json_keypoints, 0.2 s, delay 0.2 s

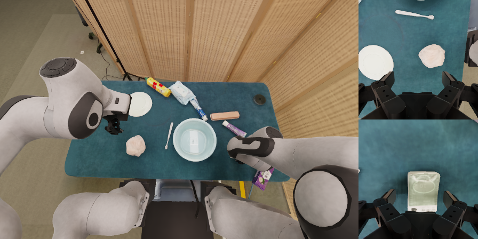R 261 -359 26, -11 5 -99, -98 16 11, 85. L 333 253 313, 1 1 -100, -100 0 -1, 85. Camera 142 -12 846, 37 3 -93, 5 -100 -1
{"right": {"points": [273.4, -365.2, 144.9, 311.9, -367.6, 19.8, 209.3, -350.5, 31.8]}, "left": {"points": [331.6, 251.6, 432.8, 280.4, 252.5, 312.2, 385.3, 253.0, 313.3]}}

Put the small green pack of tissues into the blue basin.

{"right": {"points": [273.0, -365.9, 144.5, 309.5, -368.3, 19.5, 210.6, -351.3, 31.2]}}
